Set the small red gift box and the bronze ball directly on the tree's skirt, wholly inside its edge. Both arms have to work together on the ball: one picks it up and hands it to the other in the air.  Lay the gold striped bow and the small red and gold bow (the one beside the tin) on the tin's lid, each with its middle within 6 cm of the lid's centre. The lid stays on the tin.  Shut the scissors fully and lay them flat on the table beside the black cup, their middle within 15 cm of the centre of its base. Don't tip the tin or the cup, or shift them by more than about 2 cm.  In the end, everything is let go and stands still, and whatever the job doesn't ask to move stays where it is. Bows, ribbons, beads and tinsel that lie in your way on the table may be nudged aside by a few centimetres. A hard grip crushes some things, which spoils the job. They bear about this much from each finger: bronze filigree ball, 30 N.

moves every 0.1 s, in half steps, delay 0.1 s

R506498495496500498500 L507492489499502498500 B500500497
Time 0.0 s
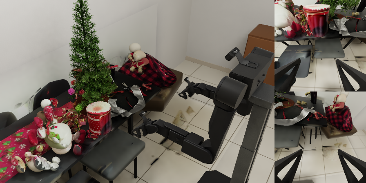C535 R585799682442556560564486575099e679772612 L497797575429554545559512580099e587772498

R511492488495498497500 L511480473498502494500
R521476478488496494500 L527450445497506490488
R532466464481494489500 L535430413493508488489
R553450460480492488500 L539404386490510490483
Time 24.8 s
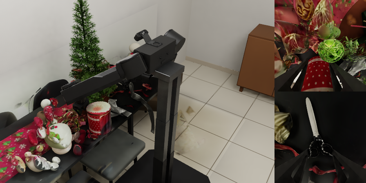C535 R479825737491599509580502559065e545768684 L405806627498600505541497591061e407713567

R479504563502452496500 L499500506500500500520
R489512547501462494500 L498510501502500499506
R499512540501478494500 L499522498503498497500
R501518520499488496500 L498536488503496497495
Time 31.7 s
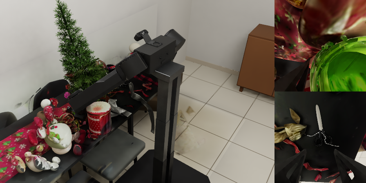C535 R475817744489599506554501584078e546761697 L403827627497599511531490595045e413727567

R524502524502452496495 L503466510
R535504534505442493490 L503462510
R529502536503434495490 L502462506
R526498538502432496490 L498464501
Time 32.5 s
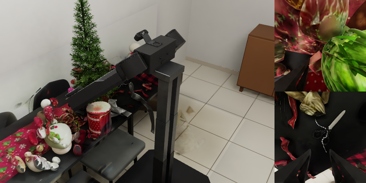C535 R481817749484599495464499593050e549743718 L406818629498599511532490594045e411724566

R534498536502450490490 L492478506e502500486
R527498530504466492490 L491488502
R524498527505480491491 L499496493
R521500519503492495500 L498496494
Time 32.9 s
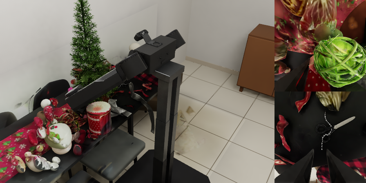C535 R484817752488599491436499577033e543732726 L405815630498599513532488594045e411723565

R515496519503500495500 L496492495
R514494520 L496494498
R511494517
R509494518
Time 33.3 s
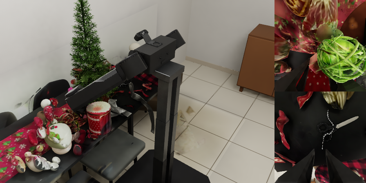C535 R485818753489599491434500575030e543731726 L405815630498599513532488594045e411723564

R508494517
R510496515
R508498509
R505500503
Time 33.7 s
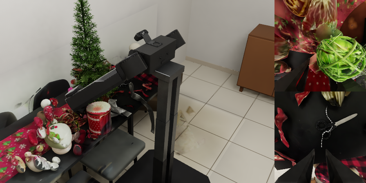C535 R486817755490599492434499575030e542730727 L405815630498599514532488594045e411723564

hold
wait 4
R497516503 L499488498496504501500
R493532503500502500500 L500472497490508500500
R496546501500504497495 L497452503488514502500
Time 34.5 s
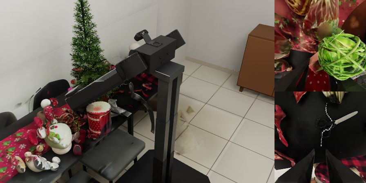C535 R487818757490599493435499576030e541729727 L406814629499599511533490594045e410722564

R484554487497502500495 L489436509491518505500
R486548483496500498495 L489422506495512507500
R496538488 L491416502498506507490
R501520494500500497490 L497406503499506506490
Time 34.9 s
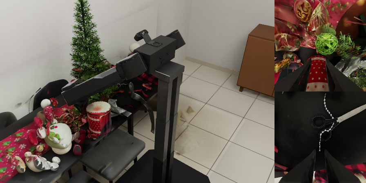C535 R486826757489599492436499577023e532729725 L405801629497600505539497592037e407713566

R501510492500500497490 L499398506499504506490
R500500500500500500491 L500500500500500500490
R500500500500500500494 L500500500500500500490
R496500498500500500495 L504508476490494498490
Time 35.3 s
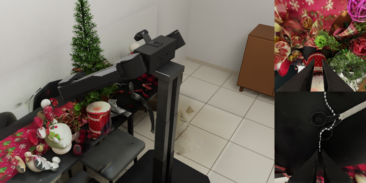C535 R487828758491599493436500577007e529728724 L403789629494600505541498591019e405705564

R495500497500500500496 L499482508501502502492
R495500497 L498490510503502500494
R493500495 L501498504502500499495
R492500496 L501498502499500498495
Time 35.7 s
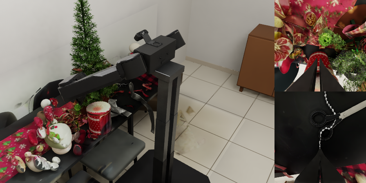C535 R487828758492599494436500577000e529728724 L404789628494600503540499592003e405706564

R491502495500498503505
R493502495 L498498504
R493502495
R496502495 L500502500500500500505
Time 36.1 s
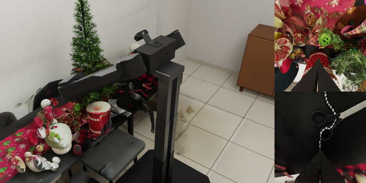C535 R487828758492599494436500577000e529728724 L403789629494600503540499592000e405705564

R496502495
R496502495
R499502496
hold
hold
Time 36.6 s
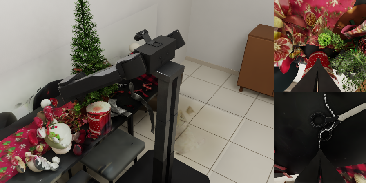C535 R486827757492599494435499576000e529728724 L404789628495600503540499592000e405705564

R503502500
R506504501
R506502501499502498514 L502510496503498497514
R506500501499502498510 L502522490508496494512
R503498500500500500516 L503534482512494490527
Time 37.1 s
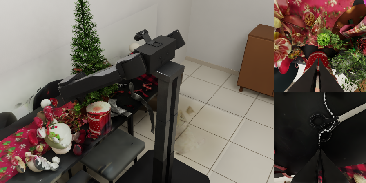C535 R486827757491599494435499576007e529728724 L404789630496600506541497591008e405706563

R501496502500500500509 L499542473512490490519
R500500497498500501506 L491544473511490491524
R497504490 L492544483512490490516
R494508487 L490546488511490491518
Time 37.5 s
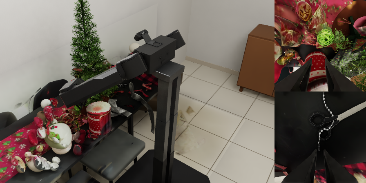C535 R486827758491599494436499577020e530728724 L406796628503599516538484591040e407711557

R497512487496500501500 L487546487506490495511
R498510488 L487534487502490496506
R507510499 L491528495503492495510
R500510497 L494526499505494496510
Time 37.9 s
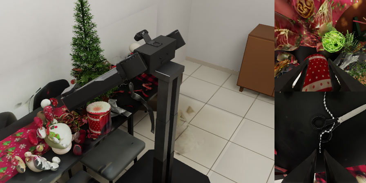C535 R486827757489599492437500578020e530729724 L405803626507598521533478592055e409715554

R502510496 L496526495503494497506e514528489
R497508497 L502522496503496497500e514528489
R496504498500498497495 L501520502504496499507
R497504497502498496495 L501518504503496497507
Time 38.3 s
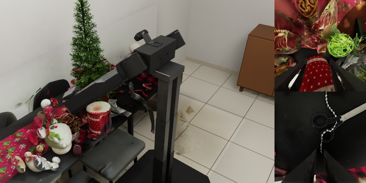C535 R486829756489599491437500578019e528729724 L404807625508597523530476592064e411718552

R497504497502498496491 L501520504505496496500
R495502497502498499493 L503520503
R496504495502498499494 L502514499
R495502497500498500495 L503508503
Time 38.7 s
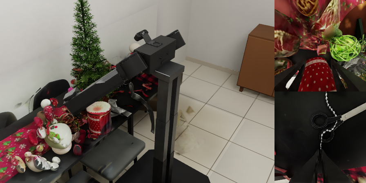C535 R487829756491599491437501578005e527729723 L404810625508596525529474592068e411720552

R497502500 L503506503
R495502497 L503504503
R496502495 L503504503
R497502497 L503504503
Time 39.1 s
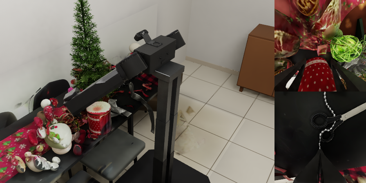C535 R487829757491599492437501577000e527728723 L404810625508596525529474592068e411720552

R496502495 L503504503
R496502495 L503504503
R495502497
R495500497
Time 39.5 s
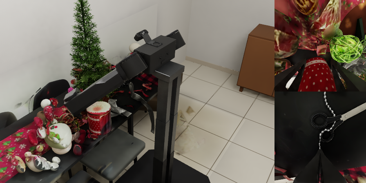C535 R487829757491599492437501577000e527728723 L404810626509596525529473592068e412721553

R496504495
R495502497
R496502495
R496502495
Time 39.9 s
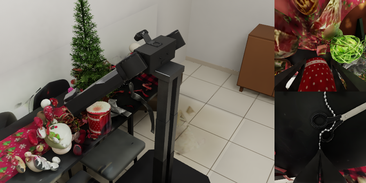C535 R487829757491599492437501577000e527728723 L404810626509596525528473592068e412721553

R493500498
R501496502500502500500 L503508500
R507492502 L506518501502498499500
R518490509501504502500 L510526502502498496500
R524492511500506503500 L511528501502498496500
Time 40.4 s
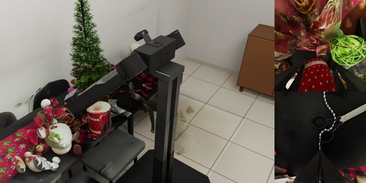C535 R486828756492599493437500578000e528729724 L405813626509596527528472592068e412722553

R538496518498508501500 L507526502
R534496516498508501500 L505524503
R528498513498508501500 L505524506
R533498515500506503500 L504524505
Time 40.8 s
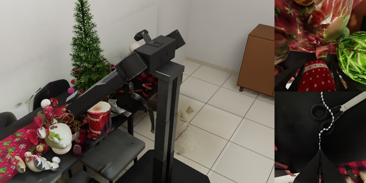C535 R491827759491599493440500580000e534729725 L407817627510596528527471592068e414725554

R535498515498508501500 L503524500
R535498515498506501500 L502520499e509520505
R524498511 L502514499e508516501
R522500508500506500500 L503512503
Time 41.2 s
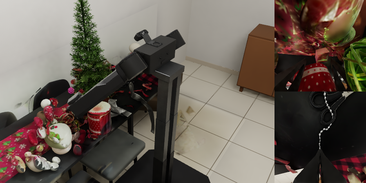C535 R496827761491599493443500582000e538729726 L407821628510596528527471592068e415728556

R522500508 L498510504
R520498509500504503500 L497512503
R518496509 L497510500
R512496506 L499512498
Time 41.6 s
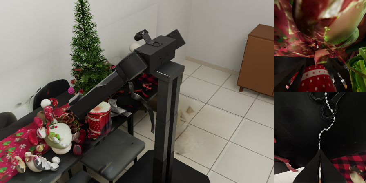C535 R498827762491599493445500584000e540729727 L408823629510595528526470592068e416730557

R505498503 L497514500
L500512500
R504498502 L500506497
R504498502 L500502497
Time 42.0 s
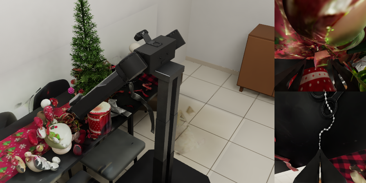C535 R499827762491599494445500584000e541729727 L408825630511595528526470592068e416731558

R504498502 L497502497
R507500502
R504500502 L497502497
hold
